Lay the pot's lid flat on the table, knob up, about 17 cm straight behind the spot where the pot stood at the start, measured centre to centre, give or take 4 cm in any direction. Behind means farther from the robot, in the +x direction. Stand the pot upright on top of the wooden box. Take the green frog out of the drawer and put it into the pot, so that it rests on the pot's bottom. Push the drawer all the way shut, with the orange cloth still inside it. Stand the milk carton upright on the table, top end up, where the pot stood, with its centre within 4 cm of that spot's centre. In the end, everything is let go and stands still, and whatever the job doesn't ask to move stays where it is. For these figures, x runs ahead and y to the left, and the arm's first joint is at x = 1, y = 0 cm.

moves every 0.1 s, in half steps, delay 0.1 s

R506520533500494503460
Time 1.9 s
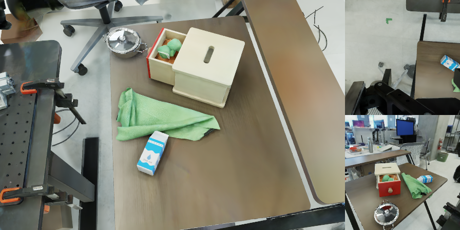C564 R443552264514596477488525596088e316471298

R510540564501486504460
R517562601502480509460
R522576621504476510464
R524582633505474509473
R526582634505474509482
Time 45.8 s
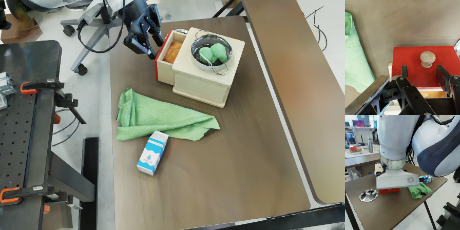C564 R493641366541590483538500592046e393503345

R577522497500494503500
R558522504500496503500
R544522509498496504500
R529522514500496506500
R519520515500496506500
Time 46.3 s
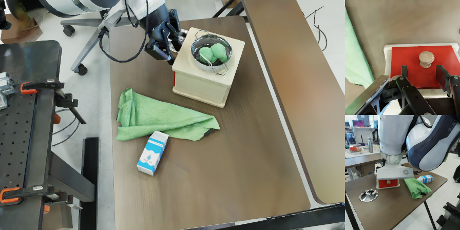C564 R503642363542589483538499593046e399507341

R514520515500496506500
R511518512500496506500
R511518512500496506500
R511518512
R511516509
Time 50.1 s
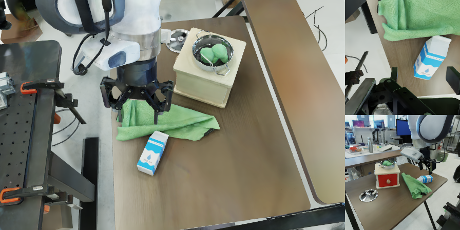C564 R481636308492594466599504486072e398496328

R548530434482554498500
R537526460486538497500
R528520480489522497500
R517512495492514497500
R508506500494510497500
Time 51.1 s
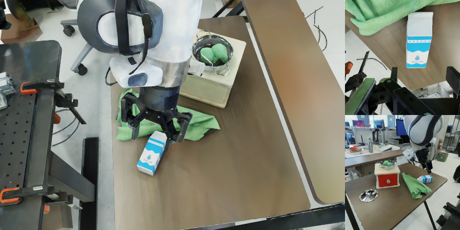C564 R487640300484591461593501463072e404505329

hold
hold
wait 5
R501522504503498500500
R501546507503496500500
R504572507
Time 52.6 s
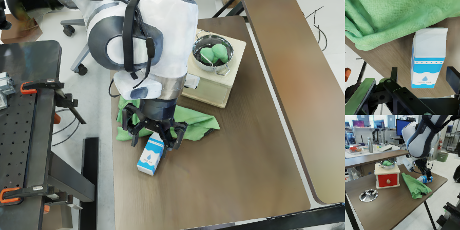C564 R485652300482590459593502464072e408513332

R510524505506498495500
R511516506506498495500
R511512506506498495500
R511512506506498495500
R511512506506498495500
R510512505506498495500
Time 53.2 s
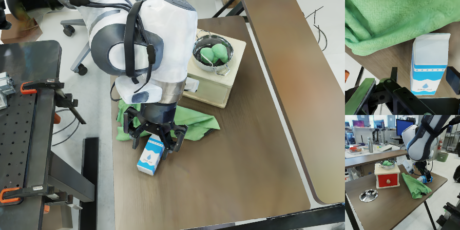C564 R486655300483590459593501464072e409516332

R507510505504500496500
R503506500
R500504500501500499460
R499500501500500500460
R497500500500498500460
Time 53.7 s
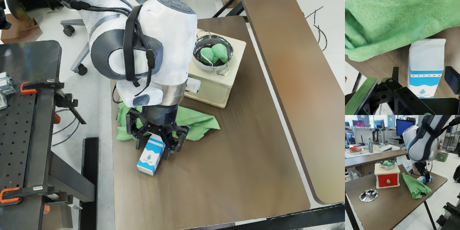C564 R487656300485591462593500464064e410516331

R497498500500498500460
R497498500499500501460
R496498498499500501460
R496498498499500501463
R496498498499500501463
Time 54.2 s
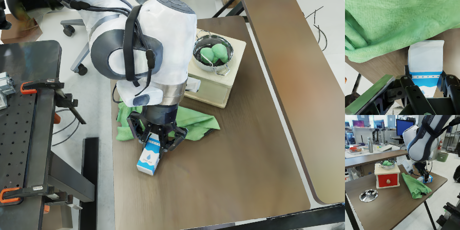C564 R487656301485591462593500464037e410516331

R496498498499500501463
R496498498
R496498498
R496498498
R496498498
R496498498
R496498498
R496498498
R496498498
R496498498
R496498498
R496498498
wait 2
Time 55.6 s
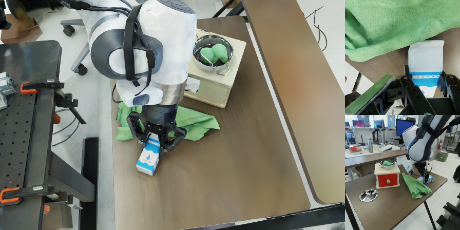C564 R487656301484591461593501464037e410516331

hold
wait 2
R502478487
R502458476
R504424483503498497490
R503394497509498498490
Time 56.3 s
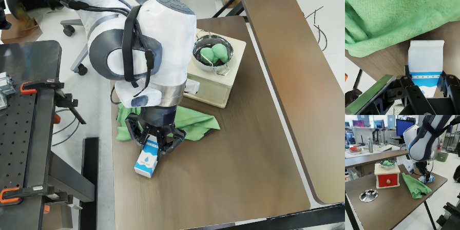C564 R486655298484590460593501463037e409514331

R496378539527496494490
R486370573543492490490
R476388598556492489490
R471406616566492486490
R474434625570492482490
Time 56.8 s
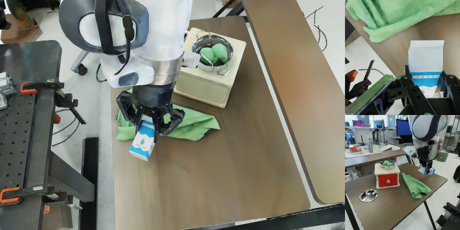C564 R485636306487596475593503464037e401498325

R477454625570492479490
R478470626569492477490
R481480624566494477490
R484486624563494474490
R487490621562496473490
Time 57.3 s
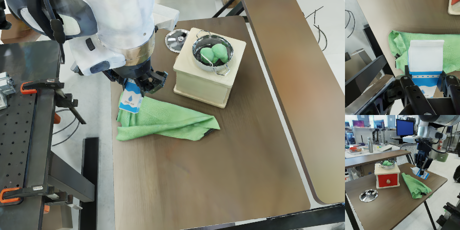C564 R476630335495597522595511472037e394487313

R490494618561498471490
R491498614559500473490
R493502610559500473490
R497510609556502473490
R500518609556502473490
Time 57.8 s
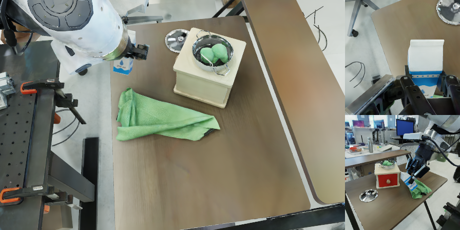C564 R469629359504583556597510479037e396487307

R503526612555504474490
R504526613556504475490
R511524618559504475490
R520532598552506479490
R527544579543508482490
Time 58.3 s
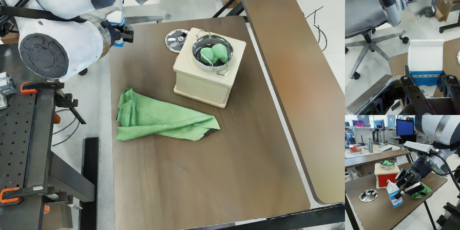C564 R461631383511556582599504484037e404495301

R535558544529510487490
R540566520516512491490
R544562503507512493490
R544556495503512494490
R543548490502510496490
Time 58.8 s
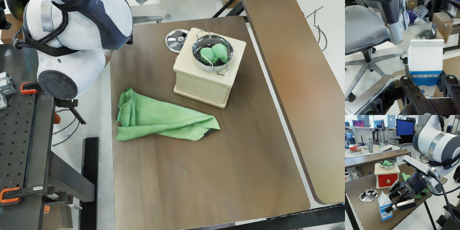C564 R460640392513542590599502485037e413508299

R539548489502510496490
R532544484500510497490
R524542478500510497490
R523534481500510497490
R526526481500510497490
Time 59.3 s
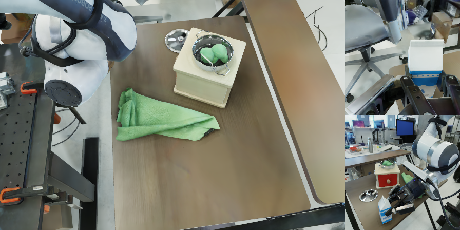C564 R460645392513541590599502485037e415512298

R529520484499510496490
R532516484497510497490
R532516484497510497490
R532516484499510499490
R526516487499508499490
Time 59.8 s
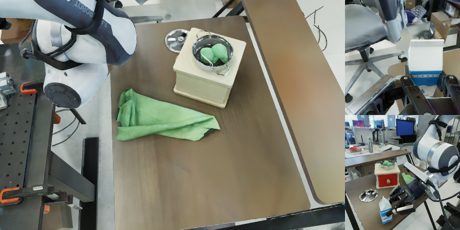C564 R462646391515541590598501483037e416514298

R516514491
R507510496
R501506499
R499500501
hold
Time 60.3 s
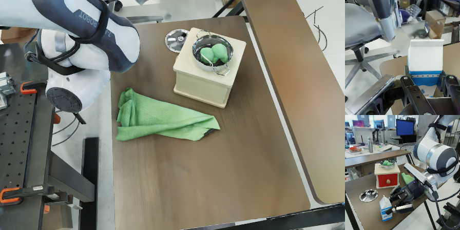C564 R464648390518541589598501480037e417515297

hold
hold
R497498500499500499529
R499498501499500499529
R497498500500500500529
R497498500499498501521
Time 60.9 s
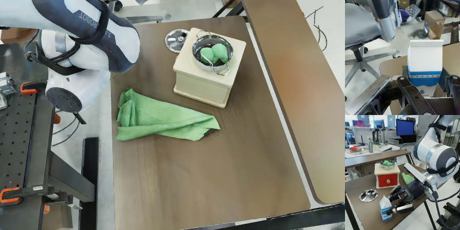C564 R464648390518541589598500480048e417515297

R497498500499498501513
hold
hold
hold
hold
hold
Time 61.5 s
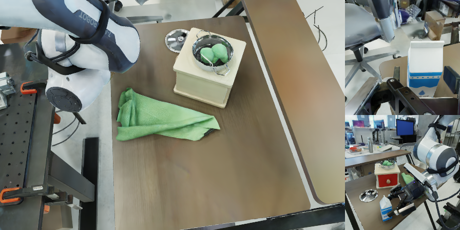C564 R464648390518541589598500480065e417515298

hold
hold
hold
hold
hold
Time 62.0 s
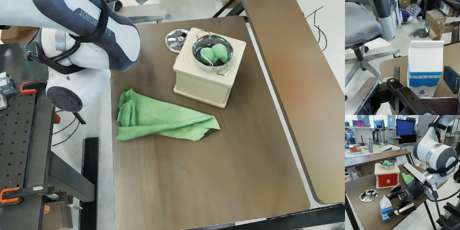C564 R464648390517542589598500481065e416515297

R492488477
R488476454
R483450429
R481424409
R480408410
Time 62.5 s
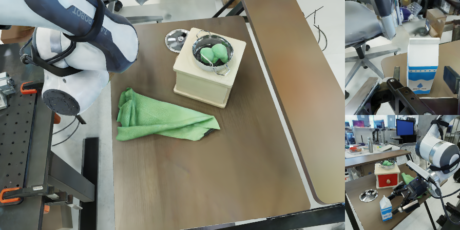C564 R463645384517543589598501481065e415511295

R475400420
R475422449507500499500
R478448476507500499500
R482470495507500499500
R486482505507498499500
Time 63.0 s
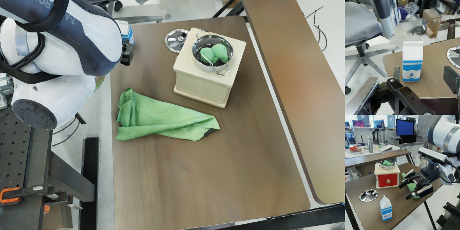C564 R461633372518545588598500480065e406499290

R493486507508500500500
R495486507508500500500
R500488503507500499500
R501492499
R504496496
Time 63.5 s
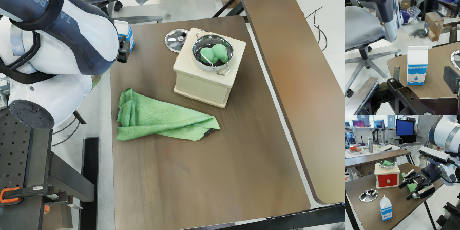C564 R460632373517542589598501481065e406498290

R503498494
hold
hold
hold
hold
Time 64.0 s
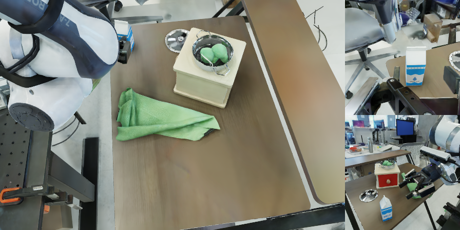C564 R460632372518541589598501480065e406498290

hold
hold
hold
hold
hold
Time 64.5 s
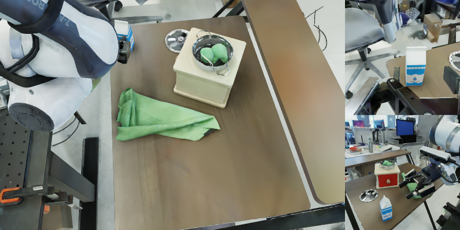C564 R460631372518541589598501480065e406498290

hold
hold
hold
hold
hold
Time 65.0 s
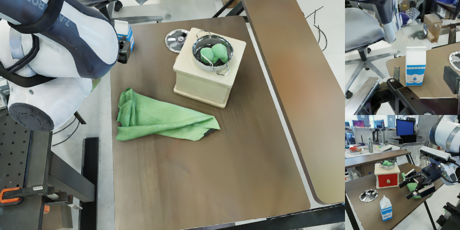C564 R460631372518541589598500480065e406498290

done
